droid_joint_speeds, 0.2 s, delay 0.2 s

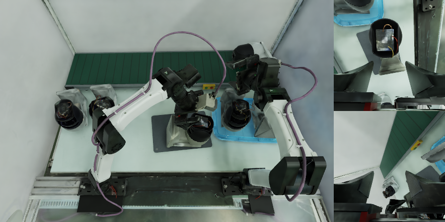R joints 0 74 67 -22 -11 72, 395 -235 283, 86 20 -47, -40 -31 -86, 85. L joints -52 117 121 -76 24 43, 231 -59 205, -13 -49 -86, -98 16 6, 86. Camera -175 8 951, 51 2 -86, 1 -100 -2

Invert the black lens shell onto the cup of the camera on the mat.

[0.01, -0.02, 0.00, -0.02, -0.01, 0.00, 0.00, 0.00, -0.02, -0.02, 0.00, 0.00, 0.00, 0.00]
